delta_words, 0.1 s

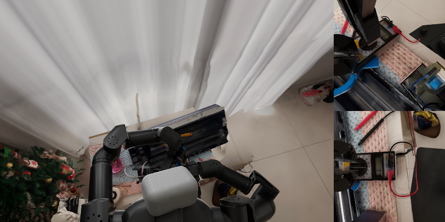R 134 1247 191, -4 98 22, -98 0 -18, 14. L 112 1244 230, 22 97 -13, -80 26 54, 0. Camera 1312, 1 91 41, 100 -1 0

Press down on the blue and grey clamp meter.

R down 2 tipaway 0 close 1 L left 1 down 2 away 1 tipaway 0
